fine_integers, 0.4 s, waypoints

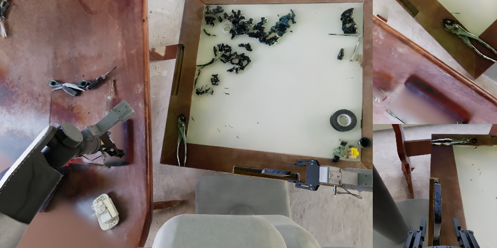R 183 -175 105, 16 82 -54, 98 -19 0, 42. L 306 374 197, 16 2 -99, -80 -59 -14, 70. Camera 156 -24 977, 23 19 -95, -4 -98 -21
18299,-17526,10502,-17978,-14771,-9771,4160,30607,37442,19741,-27123,13824,-2081,7040

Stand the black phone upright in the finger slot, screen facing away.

17330,-21138,15010,-17919,-14767,-9761,4262,30608,37426,19732,-27125,13826,-2066,7040
